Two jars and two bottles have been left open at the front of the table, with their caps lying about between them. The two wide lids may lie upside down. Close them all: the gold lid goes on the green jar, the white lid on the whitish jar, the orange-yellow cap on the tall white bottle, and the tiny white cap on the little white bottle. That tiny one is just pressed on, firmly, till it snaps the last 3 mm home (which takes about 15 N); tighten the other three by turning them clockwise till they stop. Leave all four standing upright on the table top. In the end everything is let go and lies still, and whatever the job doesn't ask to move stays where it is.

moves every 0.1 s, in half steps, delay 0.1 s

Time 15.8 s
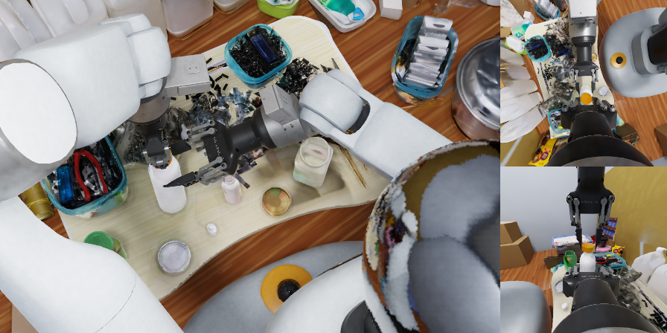C568 R471780357411538475473500596047e614762326 L474766358501600500514500401036e456624297

L502502501502536501490
L500502500500538500490
L499502502501538498490e477514493
L499502502500538500490e470518492
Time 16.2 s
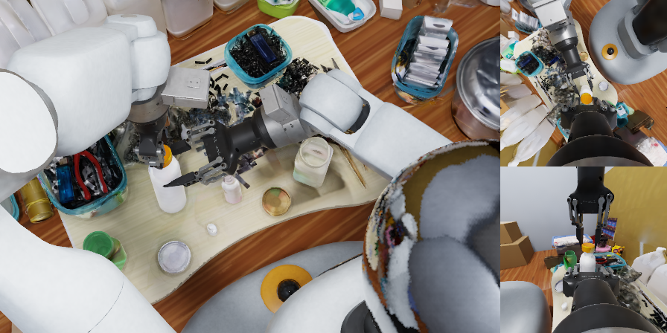C568 R471780357411538475473500596047e614762326 L474766358501600500486500401036e452626296

L500502500501538498490
L499500502503538499490
L499500502502536501490
L499500502500536500490e482512496
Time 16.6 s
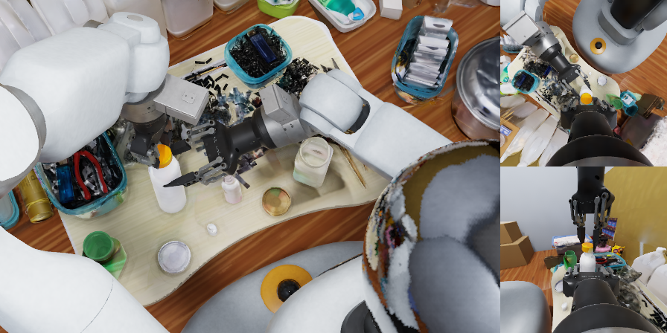C568 R471780357411538475473500596047e614762326 L474766358501600500458501409036e448628295

L499502502500538500490e476518495
L500500500500500500490
L500500500500500500490
L500500500500510500490
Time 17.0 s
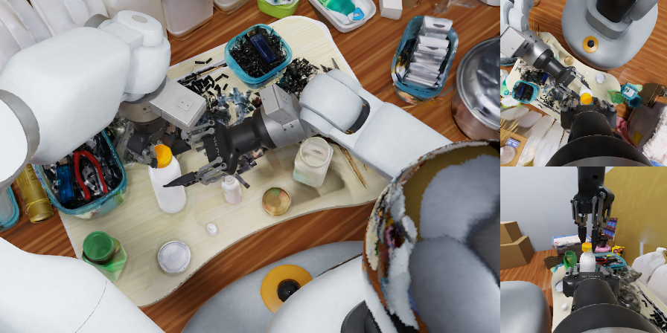C568 R471780357411538475473500596047e614762326 L474766357501600500446500416036e446630295

hold
hold
hold
L500500500500518500490
L500500500500534500490
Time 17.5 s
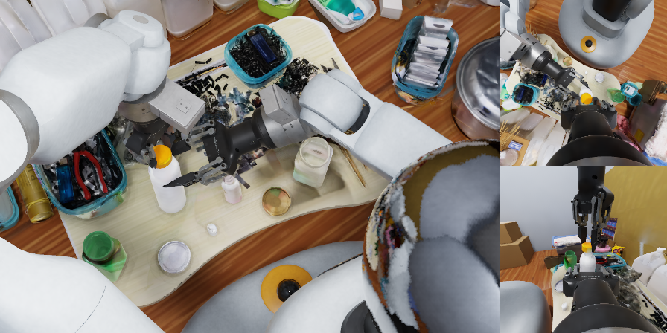C568 R471780357411538475473500596047e614762326 L474766357500600499441500419036e446630295

L500500500500500500490
L500500500500500500490
L500500500500510500490
hold
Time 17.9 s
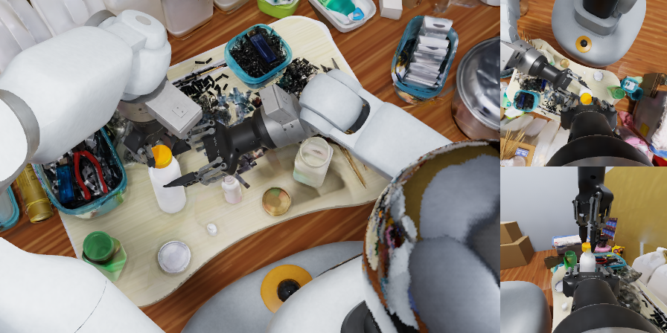C568 R471780357411538475473500596048e614762326 L474766357500600499436500423037e446630295

hold
hold
L500500500500518500490
L500500500500534500490
L500500500500538500490
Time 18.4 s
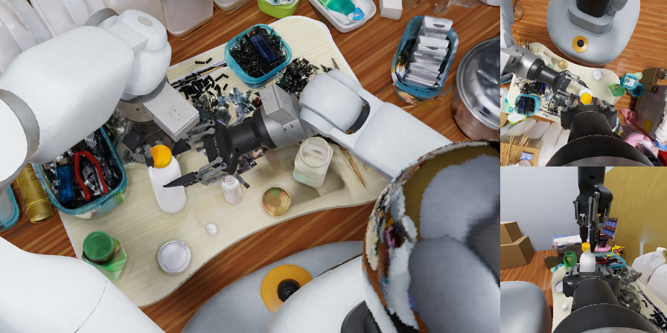C568 R471780357411538475473500596048e614762326 L473766357500600499426500432037e446630295

L503500499501538498490e481514493
R501500498500500500528 L503500499501522498520e481514493
R501500498500500500527 L503500499501506498520
R501500498500500500523 L504500497500500500517
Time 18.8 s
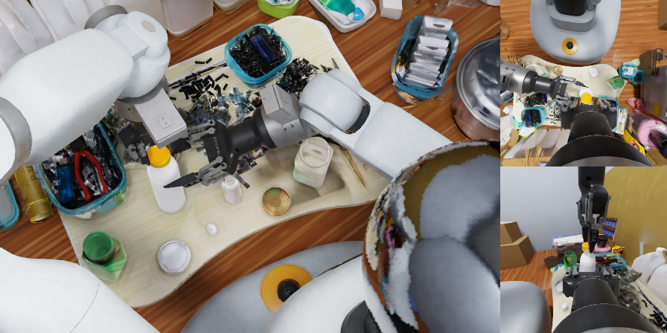C568 R471780356411538475473500596068e614762325 L473766358500600500416500446050e444632294

R501502503500502500507 L502500496498500499506
hold
R500500504
R500500504
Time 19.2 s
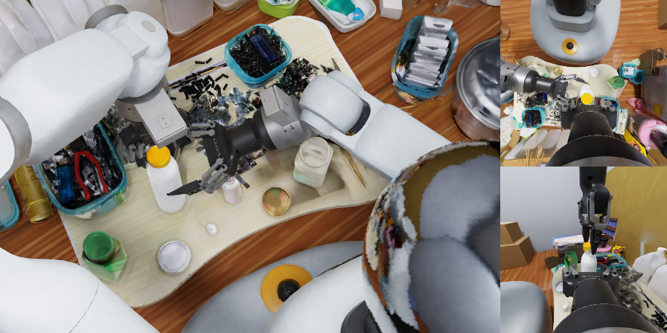C568 R472780357411538475473500596074e616762325 L474765357501600499416500445056e444631293

hold
R526486511 L507482490500498500500
R552472517 L513466482
R544480515 L509470491
R538492496 L513512482502496501500
R546494480500496500500 L520544468500494500500
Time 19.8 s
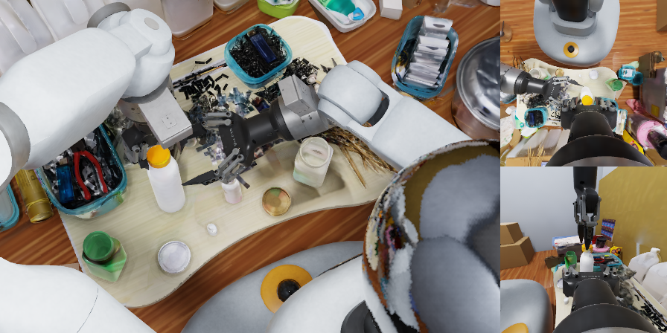C568 R479776358411537476473500596074e621760325 L476762355500600501417501444056e444630292

R555494478 L528558453498494499500
R538496487 L519542467
R540500473503498499500 L520544470497494501480e491524518
R551502460 L520554472499488502480
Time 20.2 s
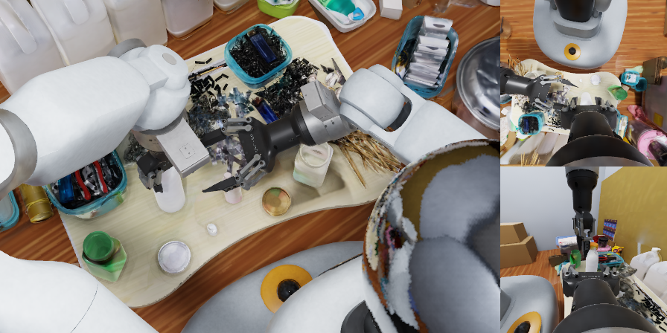C568 R488775354411538474472498596074e629758321 L480772349500600501420500439050e443633295

R559504453501496498500 L530562461498488499486
R537504471 L520538474498494499500
R540496495 L518542478496486498500
R556486512 L521556484500476500500
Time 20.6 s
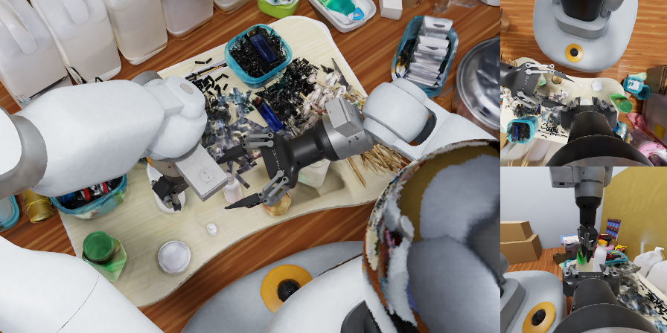C568 R497775349412538473470498595074e637754316 L484781345500600501427501432037e442639300

R564486519503502499500 L525564477497476501500
R541484538 L522558482497476501500e485560530
R522482555498502499500 L519554494500476500500e481564524
R514482567 L521548499499476497500
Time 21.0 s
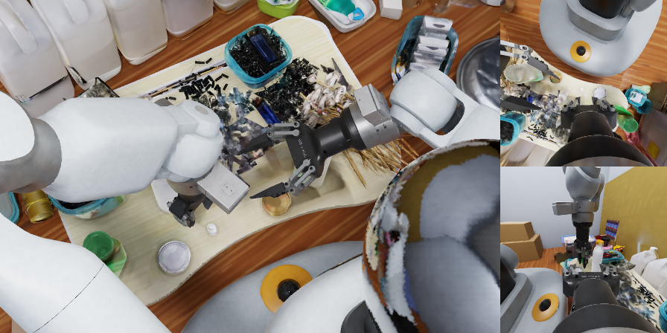C568 R506770357411538474471498596074e642751318 L489795342500600500443500418037e441649306

R510490547 L512530499499486497500
R506492538 L509522504500490500500
R503490535498502499500 L506522505502486501500
R503490535 L509522504500488500500e490534506
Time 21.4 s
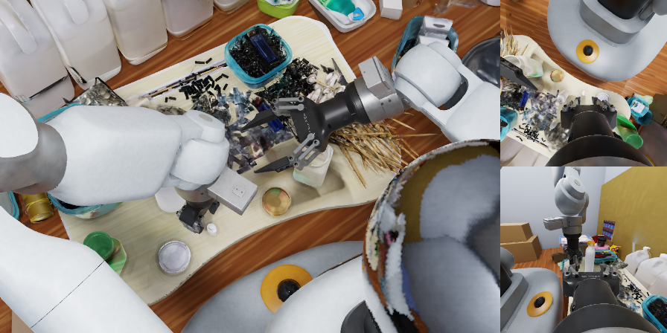C568 R507769364411538474472499596074e641751322 L490799342500600501450500413037e440655309

R502492528 L506518501500492500500e489532504
R502496523 L506516505501492498500
R501496521 L503512504500494500500
R501496516498502499500 L500510504500494500500
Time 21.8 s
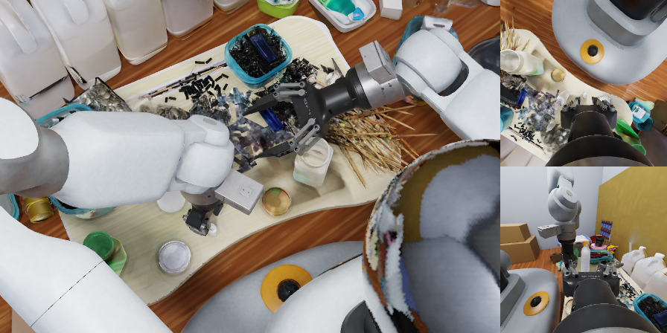C568 R507767369411538475472498596074e639750325 L491802342500600500455500411037e439660310

R500496513 L503508504
R501498512 L504508502500496500500
R501496512 L504508502500494500500
R501496512 L503508504
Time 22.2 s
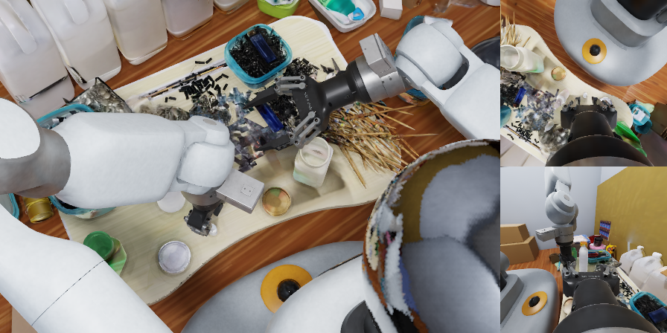C568 R507767371411538475473499596074e639750326 L492804343500600500458500409037e439661310

R501498507 L503504504
hold
hold
hold
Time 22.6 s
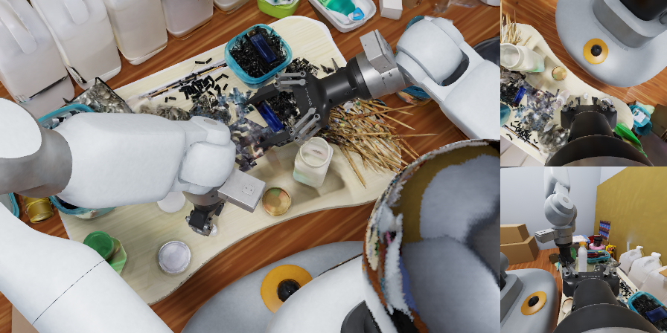C568 R507767372411538475473499596074e638750327 L492804343500600500459500409037e439663311

hold
L499518502
L499534502
L496536498
L496530498
L496522500
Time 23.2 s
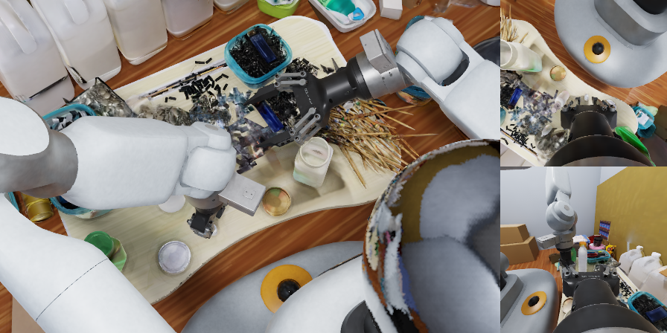C568 R507767372411538475473499596074e638750327 L492811343500600500459500409037e440667313

L496518500
L497510501500498500464
L498504499500500500464e493510496
L498500499500500500476
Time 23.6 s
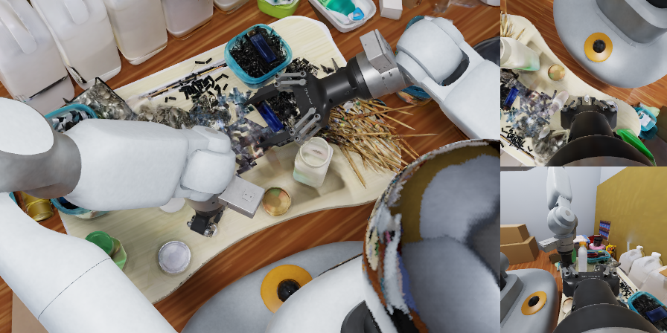C568 R507767372411538475473499596074e638750327 L492813344500600500459500409016e440668313

L499500497500498500485
L499500497500500500485
L501500498500500500485
L499466502
